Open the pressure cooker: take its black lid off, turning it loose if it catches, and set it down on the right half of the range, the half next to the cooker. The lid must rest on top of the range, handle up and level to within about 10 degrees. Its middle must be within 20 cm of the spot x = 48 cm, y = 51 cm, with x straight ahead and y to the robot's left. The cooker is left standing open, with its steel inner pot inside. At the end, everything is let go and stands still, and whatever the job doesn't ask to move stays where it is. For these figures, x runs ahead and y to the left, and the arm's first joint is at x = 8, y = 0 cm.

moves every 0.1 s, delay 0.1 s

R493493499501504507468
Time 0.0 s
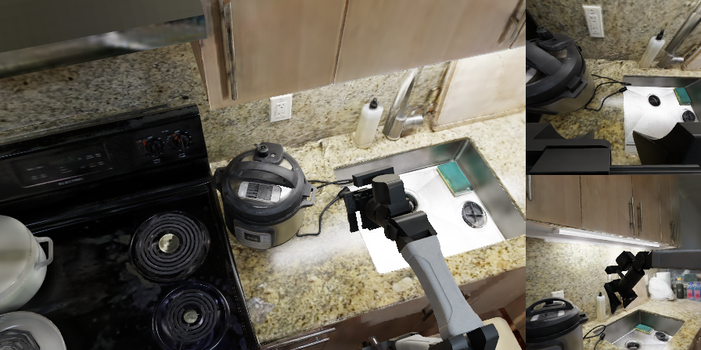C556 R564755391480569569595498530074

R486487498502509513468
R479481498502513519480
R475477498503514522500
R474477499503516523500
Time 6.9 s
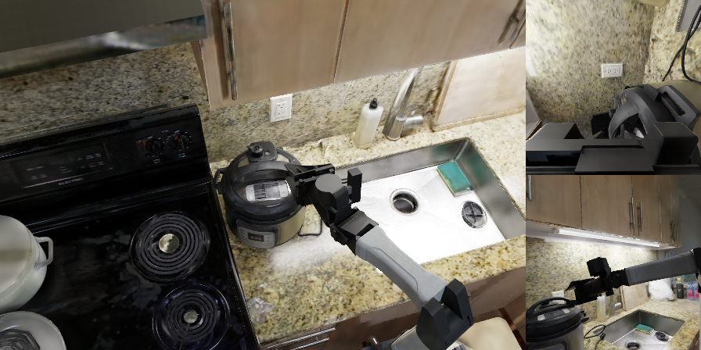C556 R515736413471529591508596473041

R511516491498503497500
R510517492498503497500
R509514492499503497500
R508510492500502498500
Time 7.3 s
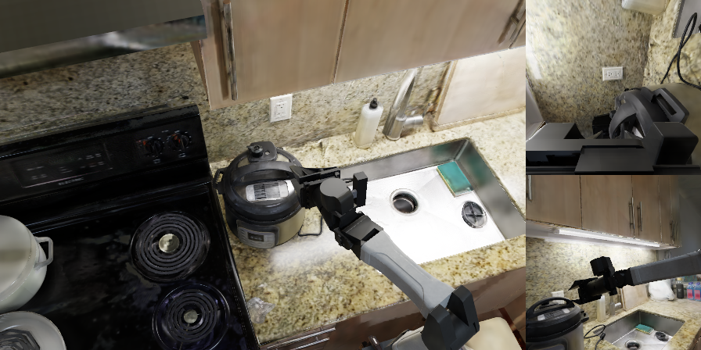C556 R518736411474528592508596473041

R506508492
R503507494
R501507495
R500509496
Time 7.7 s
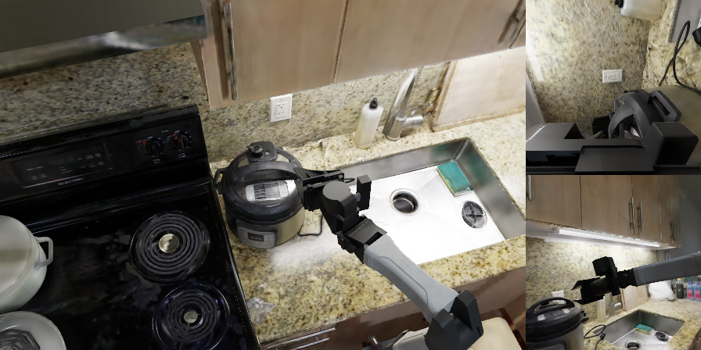C556 R520736410476528593508596473041

R499509496
R499509496
R499508496
R499507497
R499503498
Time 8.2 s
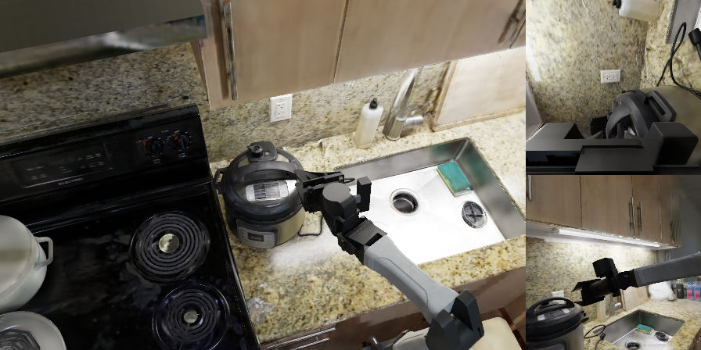C556 R521738409476529593509596472041

hold
R499496500
R499496500
R499496501
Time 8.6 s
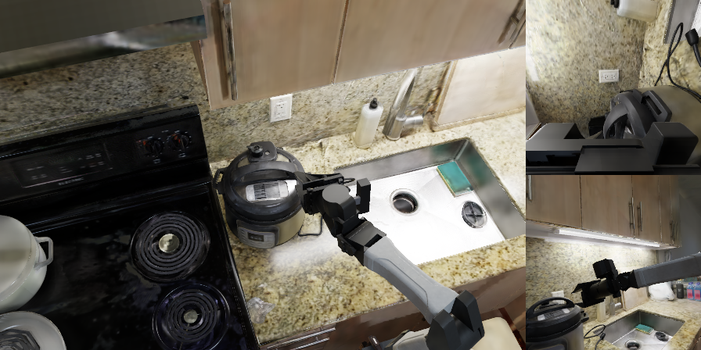C556 R521739408476530592509595471041

R499497501
R499497501
R499498501
hold
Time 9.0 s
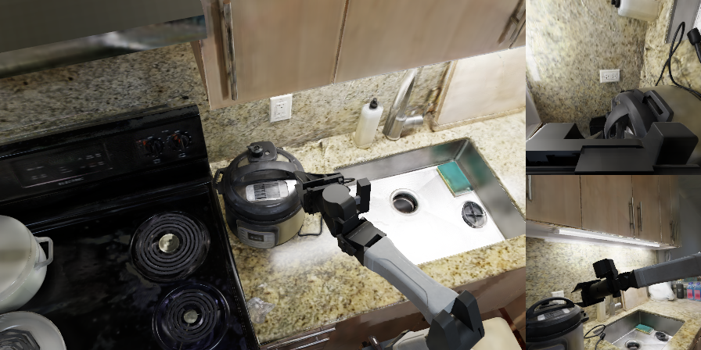C556 R520739409476529593509596472041

hold
hold
hold
R493502510500498500500
R487504519501495500500
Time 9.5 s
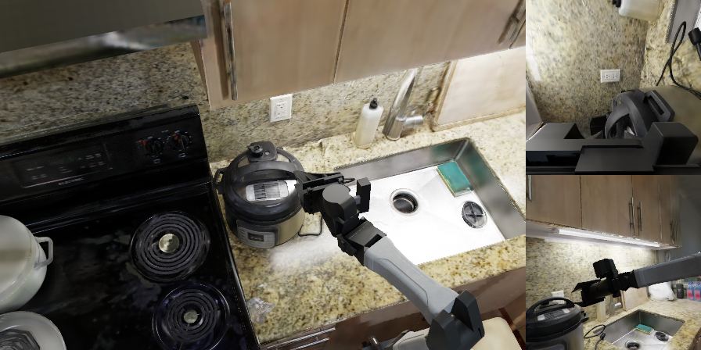C556 R520738409476529593509596473041

R486505525501495500500
R485507527500496500500
R493503525500493501500
R498498522501489501500
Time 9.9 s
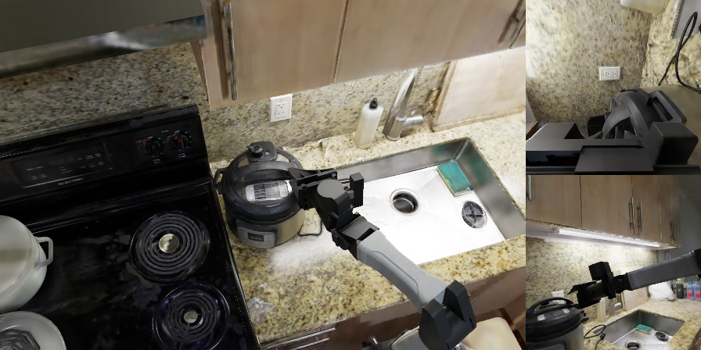C556 R517741413473529592511596473041

R500495520501485502500
R498496518501483501500
R493498516500481501500
R492498516500482501500
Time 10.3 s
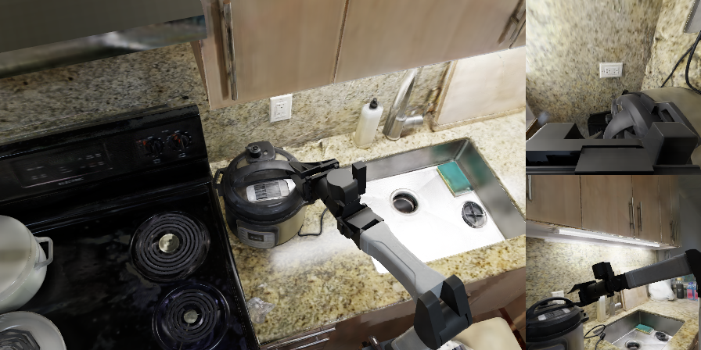C556 R518741417462529588513596474041

R491499515500482501500
R491500514500483501500
R490500512500484501500
R489501511500484501500
